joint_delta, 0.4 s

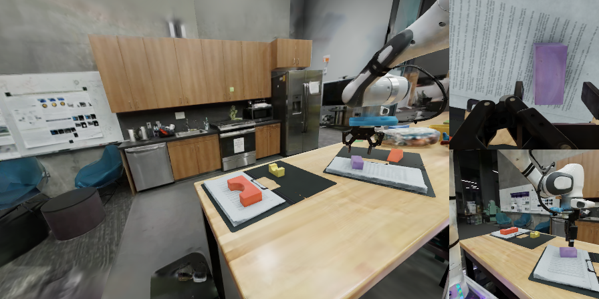R joints -26 3 -19 -128 1 132 21, 378 -379 82, 0 0 -100, 92 40 0, 63. Camera 152 499 369, 81 -51 -30, -56 -82 -10

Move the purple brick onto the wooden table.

R499513502491507519491499
